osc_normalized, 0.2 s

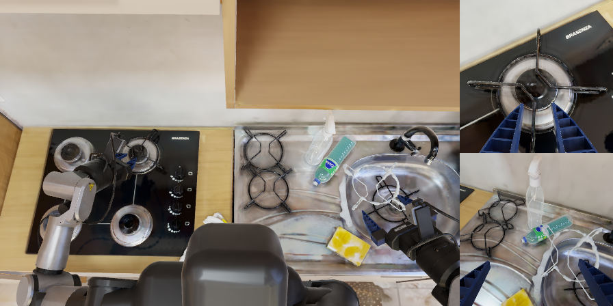R 246 -410 274, 75 33 -57, 40 -92 0, 102. L 453 321 75, 59 -29 -76, -44 -90 0, 33. Camera 23 -27 1203, 37 1 -93, 1 -100 -1

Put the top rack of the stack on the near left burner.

[0.000, 0.000, 0.000, 0.000, 0.000, 0.000, -1.00, 0.022, -0.027, 0.058, 0.016, -0.004, 0.045, 0.33]
